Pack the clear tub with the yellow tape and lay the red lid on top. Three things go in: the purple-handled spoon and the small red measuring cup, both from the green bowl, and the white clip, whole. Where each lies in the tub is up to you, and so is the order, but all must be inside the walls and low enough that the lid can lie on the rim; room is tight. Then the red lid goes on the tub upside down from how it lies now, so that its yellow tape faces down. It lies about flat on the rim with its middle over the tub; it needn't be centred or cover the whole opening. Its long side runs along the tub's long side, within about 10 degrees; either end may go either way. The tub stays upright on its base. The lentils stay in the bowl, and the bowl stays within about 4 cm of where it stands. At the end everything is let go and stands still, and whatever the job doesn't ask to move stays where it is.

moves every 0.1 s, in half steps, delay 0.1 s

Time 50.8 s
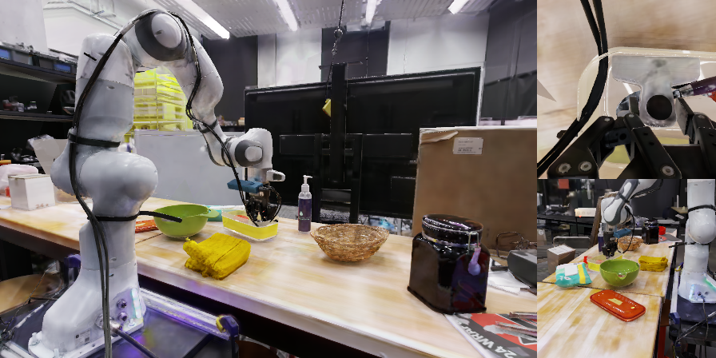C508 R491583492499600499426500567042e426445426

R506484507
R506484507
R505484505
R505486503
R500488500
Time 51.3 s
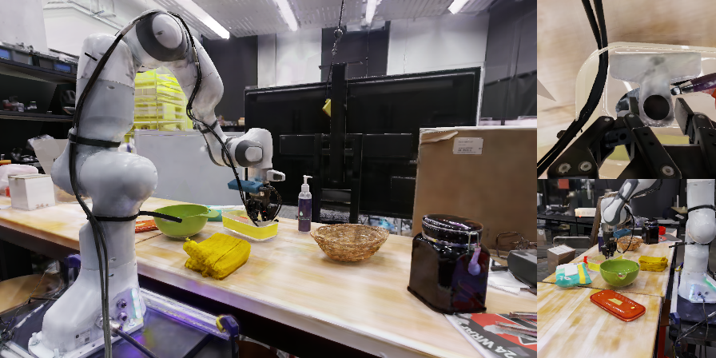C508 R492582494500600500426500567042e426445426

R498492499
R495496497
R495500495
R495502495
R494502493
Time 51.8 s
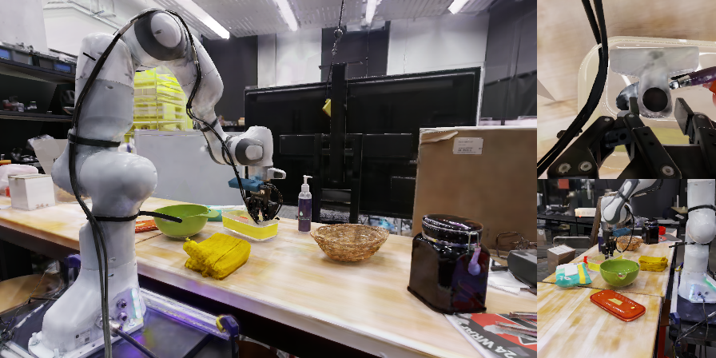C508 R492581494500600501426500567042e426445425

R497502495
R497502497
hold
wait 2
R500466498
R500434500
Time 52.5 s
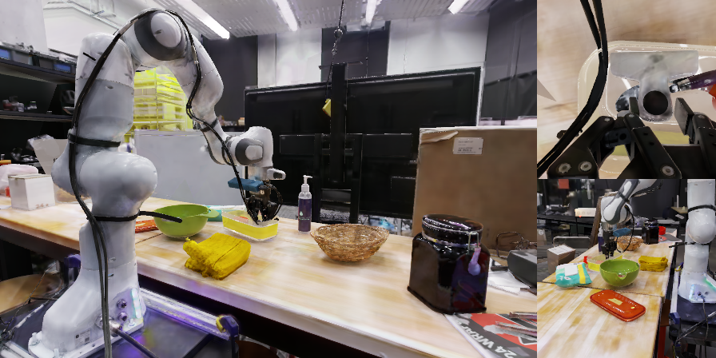C508 R492581493499600500426499567042e425444423

R500390500
R501360504
R477378514
R450412525499506496500
R428448532499508496500
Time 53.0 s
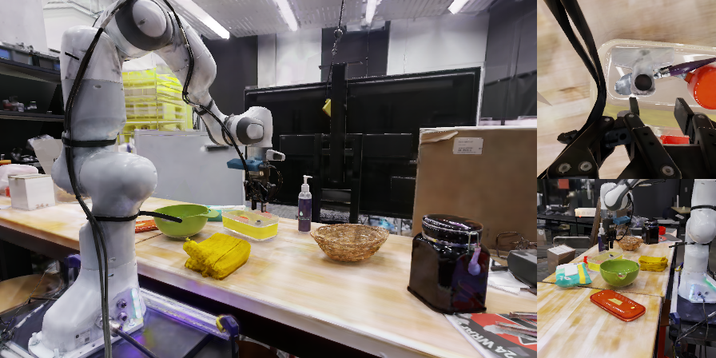C508 R489561494499600501425498566042e421442414

R441478527497506497500
R435496528497506497500
R433502529497508497500
R422502534498508499500
R433500529500508498500
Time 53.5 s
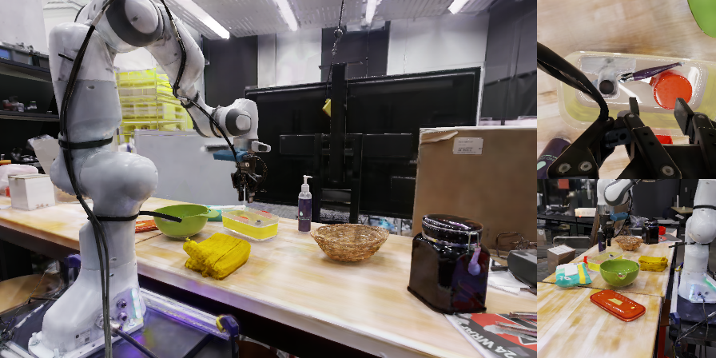C508 R474558501499600500426499567042e417441410

R431500529500508498500
R427500530500508498500
R418500535500508498500
R431500529500508498500
R428500532500508498500
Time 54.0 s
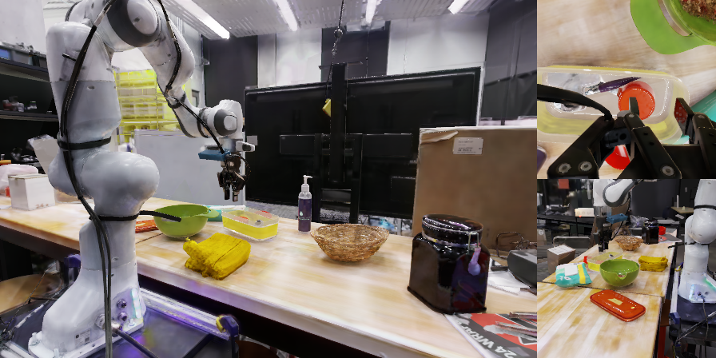C508 R461558507499600499427500568042e415440410

R426498533500508498500
R416498537500510498500
R430500532500508500500
R428500532500508500500
R424500533500510500500
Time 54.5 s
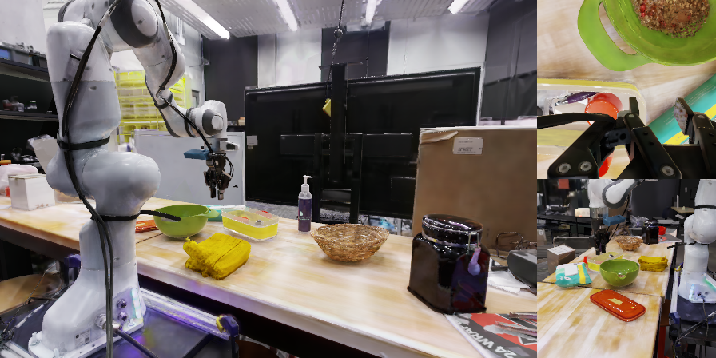C508 R448558512500600499428501569042e413440410

R414500537500510500500
R426500535500510502500
R425502537500508502500
R422502542500510502500
R413502548500510502500
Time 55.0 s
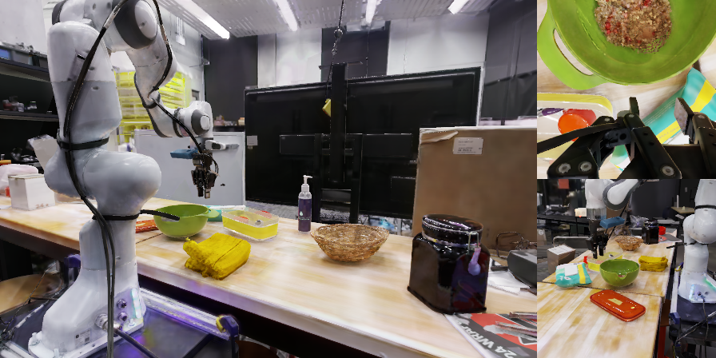C508 R434557516501600499430501571042e411440411

R427502545500510502500
R424504550500508502500
R422508552499510502500
R413510556499510504500
R424510552499510504500
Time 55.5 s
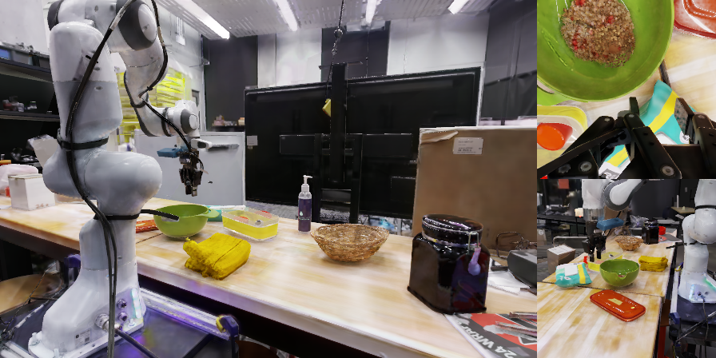C508 R420556522502600501431501572042e409441413

R426526551497508505500
R426540551497510503500
R422552552497510503500
R432574550499508502500
R447586546500508502500
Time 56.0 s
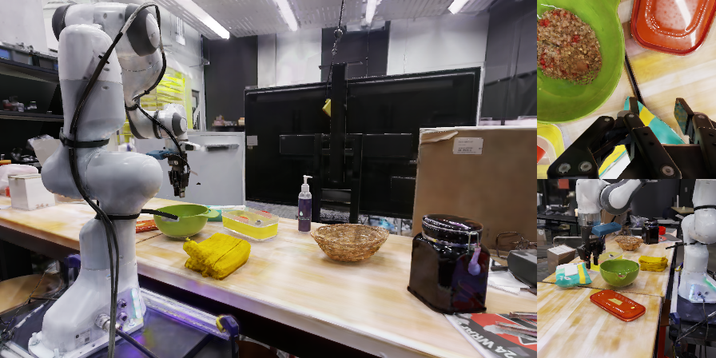C508 R407561527501600499432502574042e409442420

R467588541502508501500
R480572536502506501500
R487562530
R488552528
R488548526
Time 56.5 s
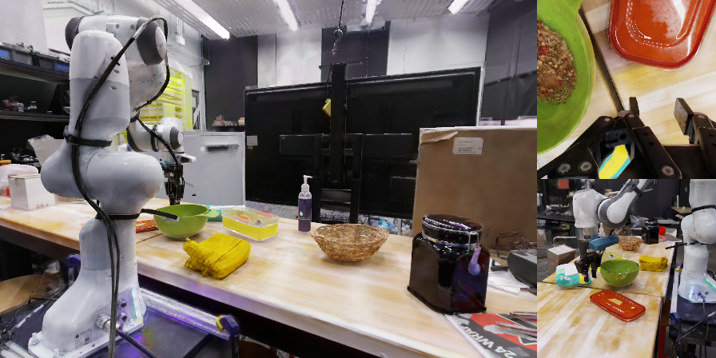C508 R404572529500600498433501574042e409444429

R487544524502506500500
R487540522502506500500
R489538521
R489536523
R489536523
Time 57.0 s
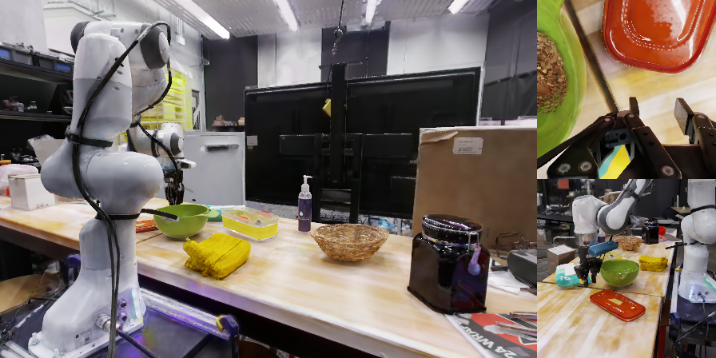C508 R403577530499600498434501575042e409445432

R489534521
R491528521
R491524521
R493518520
R493516520
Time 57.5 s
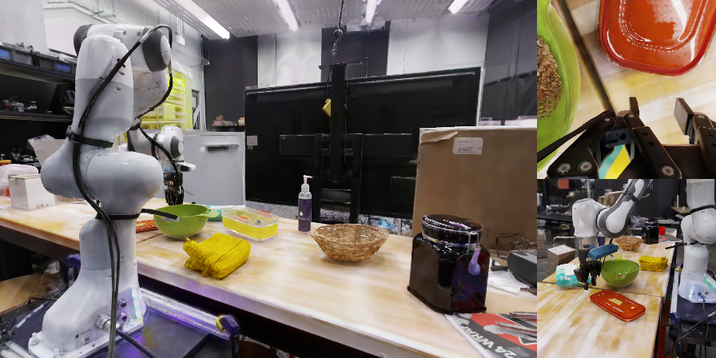C508 R403579530499600498434501575042e409446434

R493516520
R493516520
R494514516
R495510514
R500506508
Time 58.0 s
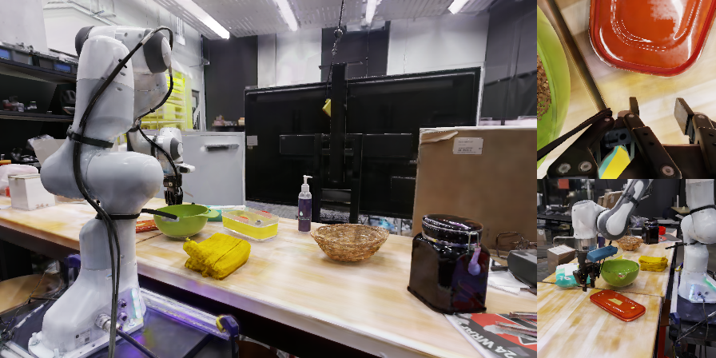C508 R401581532500600499435500576042e409447436

R503502505
R504498501
R504496499
R501496498
R501498496
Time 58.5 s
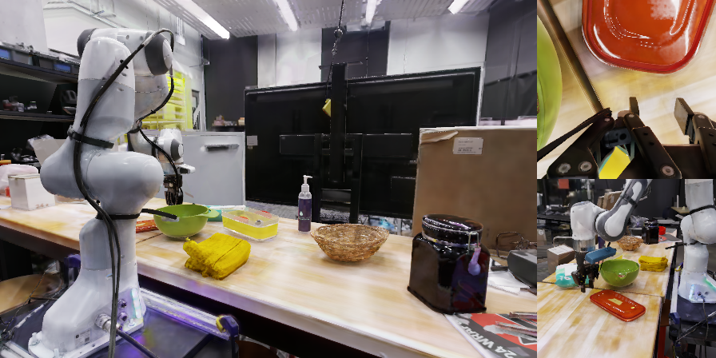C508 R402582533500600499435500576042e409447437

R499498496
R501498496
R501498496
R501498496
R501498496
R496506491
R491514488501500498500
R486522483
R481528480502504500500
R474524478
R470518479500500500500
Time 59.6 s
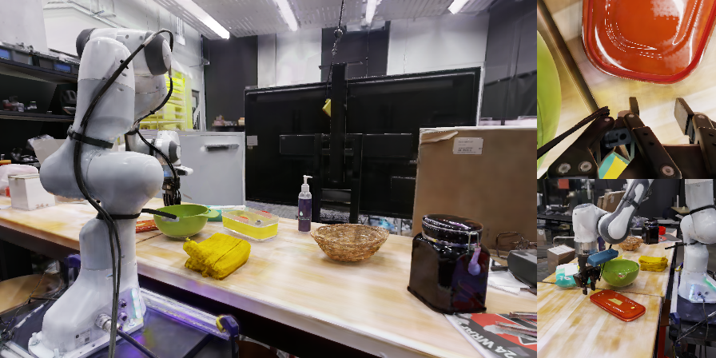C508 R399584530501600499435501576042e408447437

R457512484500494500500
R446508489502488500500
R436504489502484501500
R429504489502482501500
R427504487500480502500
